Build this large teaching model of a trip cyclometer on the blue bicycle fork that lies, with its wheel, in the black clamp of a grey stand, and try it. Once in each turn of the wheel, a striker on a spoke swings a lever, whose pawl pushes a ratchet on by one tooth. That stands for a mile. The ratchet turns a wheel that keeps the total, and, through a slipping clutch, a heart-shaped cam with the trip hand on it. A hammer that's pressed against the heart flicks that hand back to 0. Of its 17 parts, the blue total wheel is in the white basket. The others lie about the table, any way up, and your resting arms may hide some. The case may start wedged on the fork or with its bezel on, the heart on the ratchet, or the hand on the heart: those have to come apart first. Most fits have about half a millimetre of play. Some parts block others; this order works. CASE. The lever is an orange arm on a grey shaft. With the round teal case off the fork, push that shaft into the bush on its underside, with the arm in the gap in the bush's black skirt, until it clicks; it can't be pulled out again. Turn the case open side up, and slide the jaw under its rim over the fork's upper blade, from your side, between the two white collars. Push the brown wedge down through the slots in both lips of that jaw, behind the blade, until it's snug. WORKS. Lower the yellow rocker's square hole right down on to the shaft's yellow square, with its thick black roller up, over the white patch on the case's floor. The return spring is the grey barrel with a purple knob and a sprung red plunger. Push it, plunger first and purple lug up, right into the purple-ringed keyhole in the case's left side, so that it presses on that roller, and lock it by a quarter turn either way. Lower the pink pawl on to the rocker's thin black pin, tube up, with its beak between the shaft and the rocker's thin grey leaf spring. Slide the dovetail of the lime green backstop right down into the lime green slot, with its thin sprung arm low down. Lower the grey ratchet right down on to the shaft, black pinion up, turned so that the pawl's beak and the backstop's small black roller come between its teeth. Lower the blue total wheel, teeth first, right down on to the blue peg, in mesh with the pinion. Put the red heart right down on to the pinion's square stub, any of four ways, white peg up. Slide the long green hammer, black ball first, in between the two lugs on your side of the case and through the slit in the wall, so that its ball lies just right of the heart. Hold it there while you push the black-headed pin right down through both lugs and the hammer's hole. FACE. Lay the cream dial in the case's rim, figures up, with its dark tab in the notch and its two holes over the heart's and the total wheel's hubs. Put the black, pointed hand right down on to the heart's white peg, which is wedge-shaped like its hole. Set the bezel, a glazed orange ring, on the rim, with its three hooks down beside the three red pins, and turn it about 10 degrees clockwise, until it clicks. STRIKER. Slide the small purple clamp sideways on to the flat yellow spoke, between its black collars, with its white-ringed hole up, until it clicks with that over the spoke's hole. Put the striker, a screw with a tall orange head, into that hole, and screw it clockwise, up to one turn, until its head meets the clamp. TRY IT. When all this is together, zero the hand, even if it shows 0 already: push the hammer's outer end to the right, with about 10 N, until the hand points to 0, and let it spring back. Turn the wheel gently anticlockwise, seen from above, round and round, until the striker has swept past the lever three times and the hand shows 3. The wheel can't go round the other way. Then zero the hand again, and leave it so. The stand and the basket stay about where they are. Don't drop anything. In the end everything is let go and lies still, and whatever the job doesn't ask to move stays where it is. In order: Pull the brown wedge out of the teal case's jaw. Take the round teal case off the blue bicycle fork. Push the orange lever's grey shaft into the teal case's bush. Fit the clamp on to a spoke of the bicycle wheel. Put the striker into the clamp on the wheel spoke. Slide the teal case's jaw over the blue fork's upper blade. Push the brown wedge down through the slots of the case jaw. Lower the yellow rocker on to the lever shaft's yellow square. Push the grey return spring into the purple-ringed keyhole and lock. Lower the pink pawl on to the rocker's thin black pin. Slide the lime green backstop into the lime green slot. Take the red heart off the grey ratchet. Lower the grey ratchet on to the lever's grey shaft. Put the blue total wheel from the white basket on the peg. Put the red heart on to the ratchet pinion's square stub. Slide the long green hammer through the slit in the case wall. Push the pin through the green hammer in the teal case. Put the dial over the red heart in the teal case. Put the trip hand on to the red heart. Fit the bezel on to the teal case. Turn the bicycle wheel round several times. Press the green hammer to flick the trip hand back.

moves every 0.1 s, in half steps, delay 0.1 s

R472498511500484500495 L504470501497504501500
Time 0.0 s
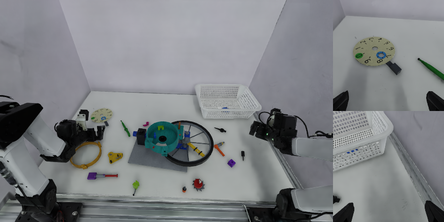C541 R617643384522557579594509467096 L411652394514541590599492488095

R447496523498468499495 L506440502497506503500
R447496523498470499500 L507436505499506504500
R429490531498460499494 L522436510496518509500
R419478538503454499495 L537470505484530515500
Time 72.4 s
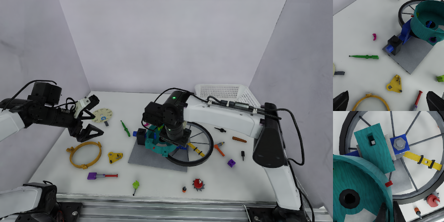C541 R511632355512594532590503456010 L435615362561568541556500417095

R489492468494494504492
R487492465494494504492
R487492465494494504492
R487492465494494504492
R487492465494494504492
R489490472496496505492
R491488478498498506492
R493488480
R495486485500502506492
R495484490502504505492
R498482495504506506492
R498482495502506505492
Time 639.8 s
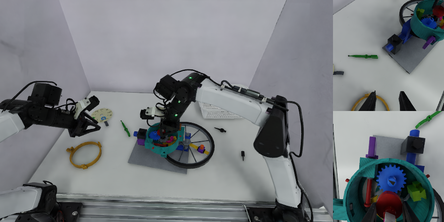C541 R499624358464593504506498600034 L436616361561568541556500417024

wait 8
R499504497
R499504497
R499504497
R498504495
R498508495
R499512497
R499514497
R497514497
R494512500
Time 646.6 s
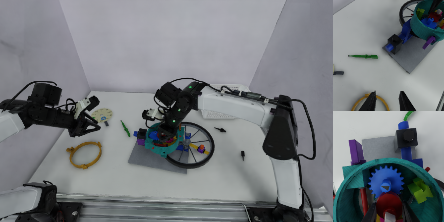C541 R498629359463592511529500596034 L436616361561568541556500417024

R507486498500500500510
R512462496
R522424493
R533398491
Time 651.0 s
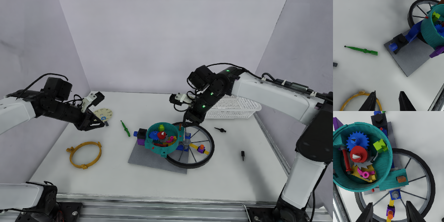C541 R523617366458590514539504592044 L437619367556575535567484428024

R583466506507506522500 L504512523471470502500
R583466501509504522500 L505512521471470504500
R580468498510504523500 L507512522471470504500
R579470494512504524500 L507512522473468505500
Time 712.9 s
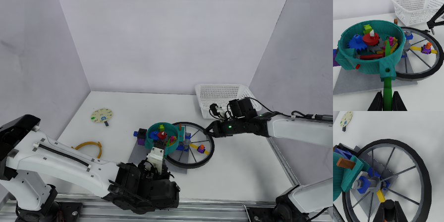C541 R543634370437567540577545545013 L498629332528545585595501468009

R413432486549450534490
R421430472552450532490
R425428465552450532490
R429428461554452533490
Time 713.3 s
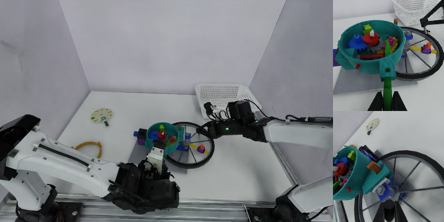C541 R535630367423552537561545565013 L498629332528545585595501468009

R432424459556452534490
R431422457556452534490
R430420454556452534490
R429424450556452534490
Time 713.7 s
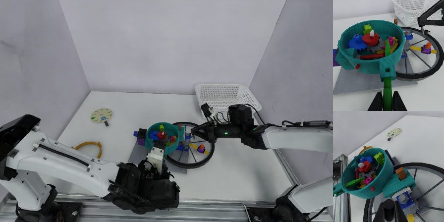C541 R528625362411536529542538582013 L498629332528545585595501468009

R431430446554452533490
R430432442554452533490
R430430437554452533490
R425434431554454533490
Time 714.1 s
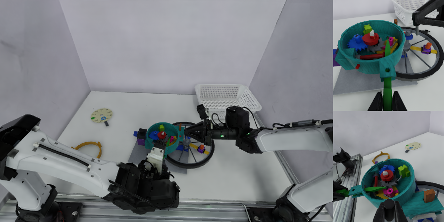C541 R519620356404521516521526594013 L498629332528545585595501468009

R421438427550458532490
R433444439543466527490
R436450442536476524490
R444450451530484522490
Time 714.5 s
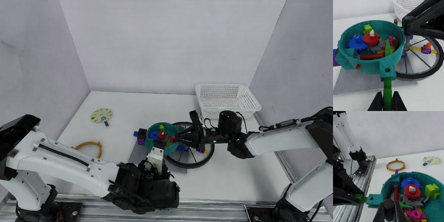C541 R510618346401510501502513599013 L498629332528545585595501468009

R442454455526486521490
R448460463521490519490
R455462477520496516490
R463458486518498515490
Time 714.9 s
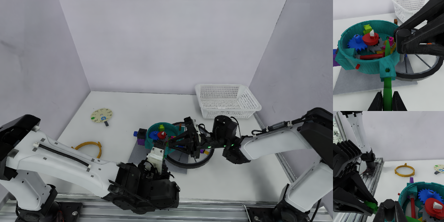C541 R504617338400506493493507600013 L498629332528545585595501468009

R471462493518500515490
R476468502516500515490
R479476505514500514490
R480480501514500514490
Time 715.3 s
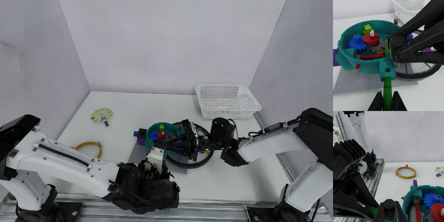C541 R502618336400505493493505600013 L498629332528545585595501468009

R483482500514500514490
R483486500513500511490
R485486499512500509490
R486486497508498507490
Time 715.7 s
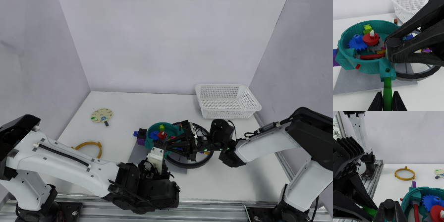C541 R501618337400503493493503600013 L498629332528545585595501468009

R487486495508500507490
R487486495508498507490
R487486495509498505490
R489486496507498505490
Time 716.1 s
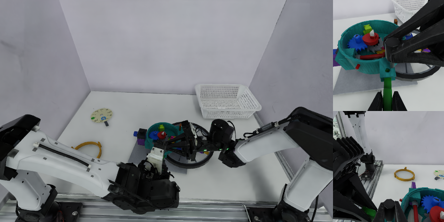C541 R501618337400502493493502600013 L498629332528545585595501468009

R489486496507500505490
R490486498505500504490
R493488502505500504490
R496488505
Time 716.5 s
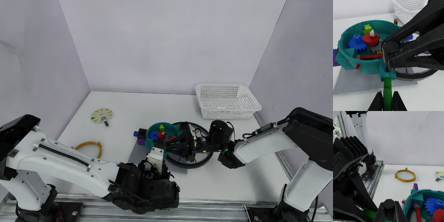C541 R500618336400502492492501600013 L498629332528545585595501468009

R498488506
R499490504
R501494503
R501496503
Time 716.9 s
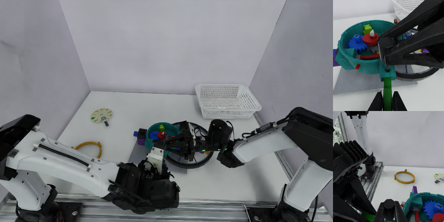C541 R499617336400501492492499600013 L498629332528545585595501468009

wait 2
R502500501
hold
R502502501499500502490
R501504498
R501508498
R501516498
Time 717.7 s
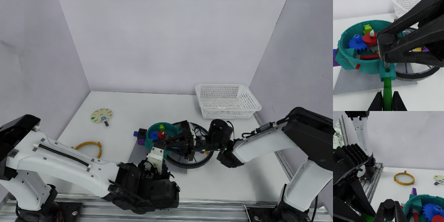C541 R499616336400499492492498600013 L498629332528545585595501468009

R503520499
R503522499
R503522497
R503522497
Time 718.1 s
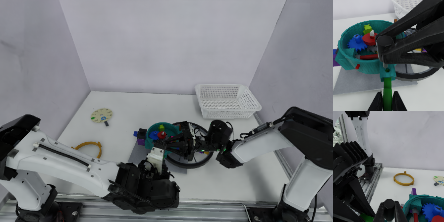C541 R499617337400498492492497600013 L498629332528545585595501468009

R503528497
R504534495
R504532495
R506532496
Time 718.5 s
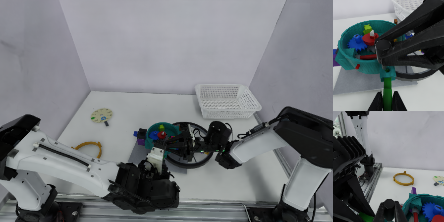C541 R499618337400498492492496600013 L498629332528545585595501468009

R508538495493500495490
R508540495493500495490
R507544492492500493490
R507550492491500490490
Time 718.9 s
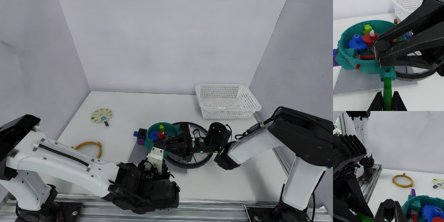C541 R498618337400495492493494600013 L498629332528545585595501468009

R509552493489500489490
R509552493487500489490
R509552493486500486490
R509552493485500484490
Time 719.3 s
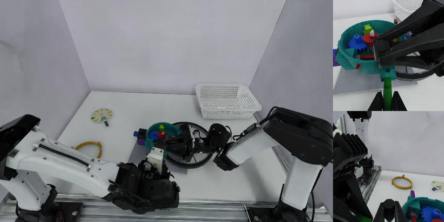C541 R498618337401492492493491599013 L498629332528545585595501468009

R509552493485500484490
R509552493485500484490
R509552493485500484490
R507550494485500484490
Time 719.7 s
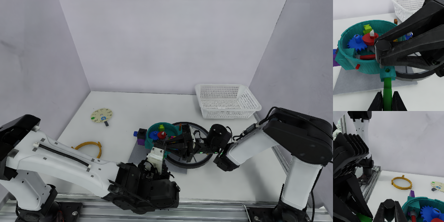C541 R499618337401492493493491599013 L498629332528545585595501468009

R504548495485498484490
R501546496485498484490
R501546496485498484490
R501546496485498484490
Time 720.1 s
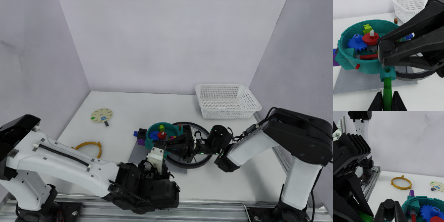C541 R499618337401491493494491599013 L498629332528545585595501468009

R501546498485498484490
R501546498485498484490
R501546496485498484490
R501546496485498484490
R501546496487498484490
R501546496487498484490
R500500500500500500490
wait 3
R500494500
R499484497
R500480496493498491490
R498478493486496482490
R500480496487498484490
R499480497491498490490
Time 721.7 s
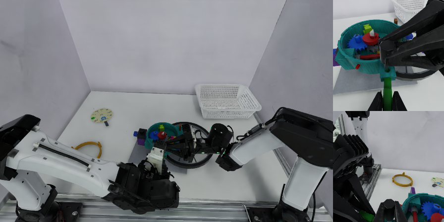C541 R500619337400497494494497600013 L498629332528545585595501468009

R496474499
R496474499
R498472499
R498472499
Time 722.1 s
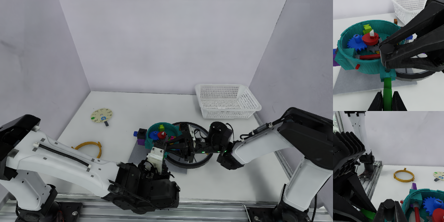C541 R500619337400501494494500600013 L498629332528545585595501468009

R498472499504498506490
R499474497504498506490
R499474497506498507490
R499474497506498507490
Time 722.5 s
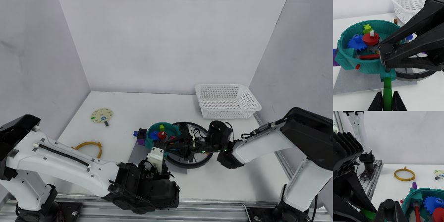C541 R499619337400503494494502600013 L498629332528545585595501468009

R499476497505498508490
R499476497505498508490
R498478499505498508490
R498480499508498507490
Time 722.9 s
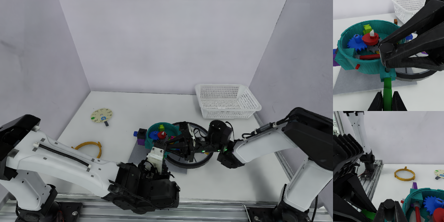C541 R499619337400503494494502600013 L498629332528545585595501468009

R500480500508498507490
R498480499506498507490
R498482499506498507490
R497486503504502506490
R497490507503504503490
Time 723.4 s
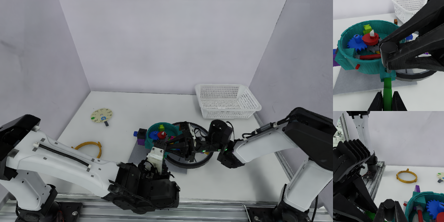C541 R500617335400501491491500600013 L498629332528545585595501468009

R499496508
R498500510
R500502506
R499504504
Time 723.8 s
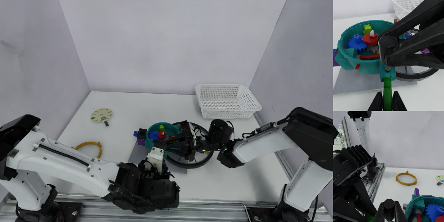C541 R499616335400499491491499600013 L498629332528545585595501468009

R500504504
R500504504
R500504504
R499504502
R500504500
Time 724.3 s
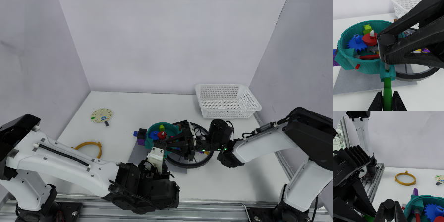C541 R499616336400499492492499600013 L498629332528545585595501468009

R500504500
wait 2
R500504500
R500508500503500499490
R501510503505502498490
R501510503
R501510503
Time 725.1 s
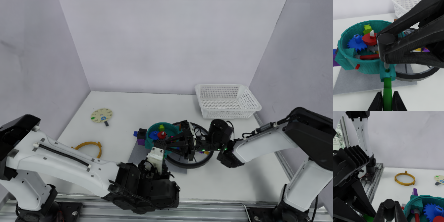C541 R499616336400499492492498600013 L498629332528545585595501468009

R502510501
R502510501
R502510501
R502510501
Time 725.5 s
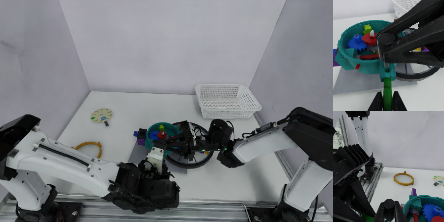C541 R499616336400499492493496600013 L498629332528545585595501468009

R502508501
R503508499
R501508498
R500508500
R501506498
R501506498
R501506498
R501506498
R501506498
R501506498
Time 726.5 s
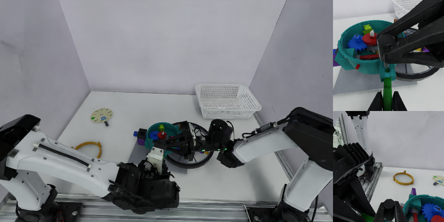C541 R499616336400500493493496600013 L498629332528545585595501468009

R500504500
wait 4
R500504500
R500504500498498499490
R499504502
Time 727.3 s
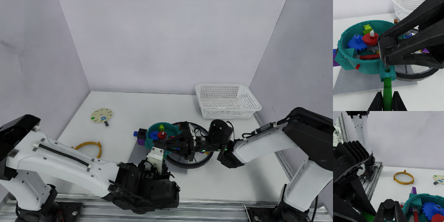C541 R499617336400500493493497600013 L498629332528545585595501468009

R500506500
R500506500
R500504500
R502502501
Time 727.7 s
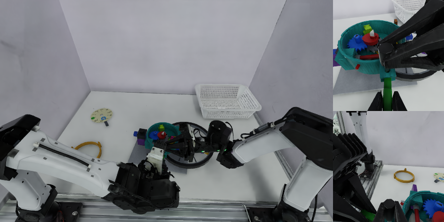C541 R499619336400502493493498600013 L498629332528545585595501468009

R503502499
R503504499
R503510499
R502518501
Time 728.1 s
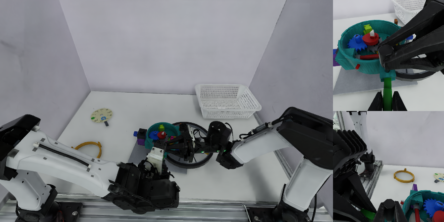C541 R499619336400501493493497600013 L498629332528545585595501468009

R503524499
R503528499
R500530500
R500536500493500495490
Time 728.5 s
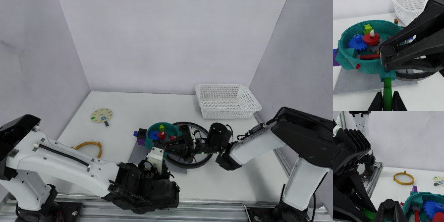C541 R499619336400497492492493599013 L498629332528545585595501468009

R499542502492500493490
R499544502491500490490
R499542502489502489490
R497542501488502487490
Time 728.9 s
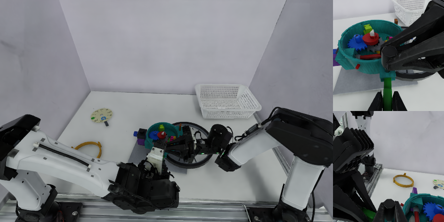C541 R500620336401495491491491599013 L498629332528545585595501468009

R497544503488502487490
R499542504486502486490
R498542506486504486490
R499542504487502484490
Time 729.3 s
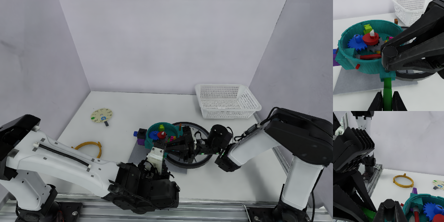C541 R500620336401494491491491599013 L498629332528545585595501468009

R499542504487502484490
R498542506488504487490
R499540504488502487490
R499540504488502487490
R500538506488504487490
R499538504489502485490
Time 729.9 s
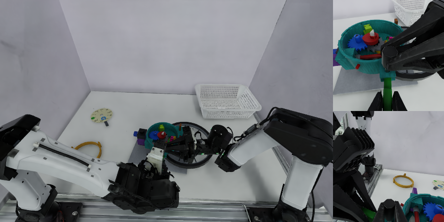C541 R500620336401494491491491599013 L498629332528545585595502468009

R499540504489502485490
R499530504492502488490
R499530504492502488490
R499528504492502488490
R499528504491502490490
R499528504491502490490
R499528504491502490490
R499528504491502490490
R499528504491502490490
R499528504493502491490
R499526504493502491490
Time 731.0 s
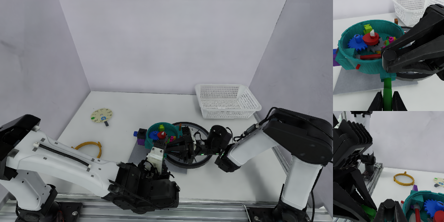C541 R499622336400496491492494599013 L498629332528545585595501468009

R501510503
hold
hold
L500500500500500500514
L500500500500500500510
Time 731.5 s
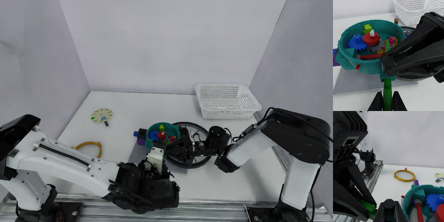C541 R499624337400498492492496600013 L498629332528545585595501468010

L500500500500500500509
L496502500
L493504502
L493504502
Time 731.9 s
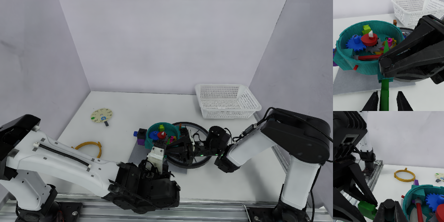C541 R499624336400498492492496600013 L498629332529545585595499468019

L492498488
L490494477
L490492477
L491488473
L490488477
L487490478
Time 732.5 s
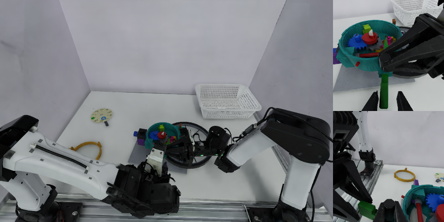C541 R499624336400498492492496600013 L498628329528545584595501468019

L487490478
L487490478
L488488481
L487488482
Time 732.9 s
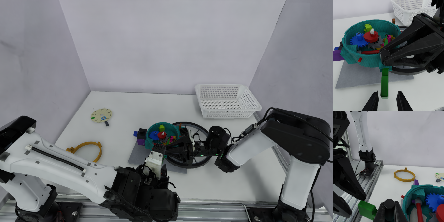C541 R499624336400498492492496600013 L497627326528545584595501468019

L490492488
L490494492
L493496495
L495494496
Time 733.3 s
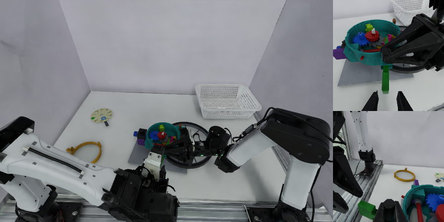C541 R499624336400498492492496600013 L496626325528546585595501468019

L496494494
L496494494
L498496495
L497498497
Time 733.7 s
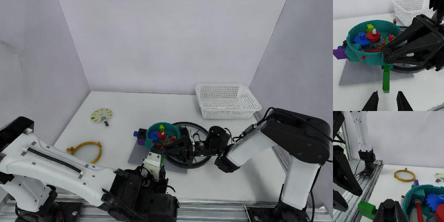C541 R499624336400498492492496600013 L496625324528545585595501468019

hold
hold
hold
R500502500498500499514
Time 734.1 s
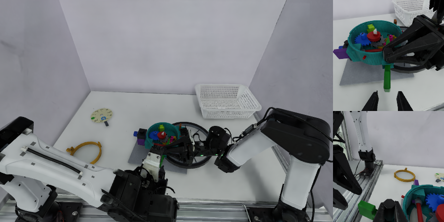C541 R499624336400498492492496600013 L495625324527545585595501469019

R500504500498498499510
R517504500498498499509
R530504505
R533504504
